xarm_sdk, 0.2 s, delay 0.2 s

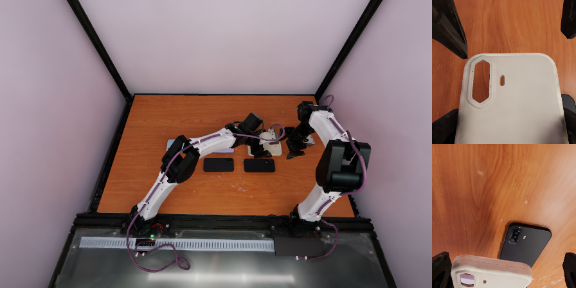R 323 -295 97, 0 21 -98, -98 -20 -4, 89. L 331 -222 83, 2 -77 -64, -100 0 -4, 75. Camera -118 0 851, 52 2 -85, 2 -100 -2
right.set_servo_cartesian([322.6, -294.6, 96.7, -177.7, 12.1, -78.1])
right.set_gripper_position(847)
left.set_servo_cartesian([331.1, -222.1, 83.2, -176.3, -49.9, -93.1])
left.set_gripper_position(716)

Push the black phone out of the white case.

right.set_servo_cartesian([314.9, -317.4, 130.0, -176.8, -2.0, -67.7])
right.set_gripper_position(850)
left.set_servo_cartesian([363.7, -209.0, 45.9, -180.7, -45.2, -89.3])
left.set_gripper_position(323)
